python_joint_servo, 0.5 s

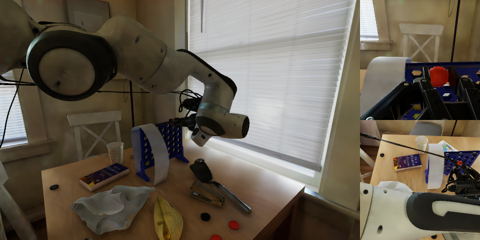R joints -28 61 20 -66 61 89 57, 727 62 272, 3 99 -10, 100 -3 0, 31. Camera 181 -517 461, 69 69 -23, 70 -71 -1
arm.servo_j([-0.497, 1.057, 0.341, -1.149, 1.071, 1.551, 0.990])
arm.gripper.move(0.031)

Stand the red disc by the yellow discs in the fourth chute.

arm.servo_j([-0.488, 1.070, 0.337, -1.117, 1.061, 1.543, 1.007])
arm.gripper.move(0.000)
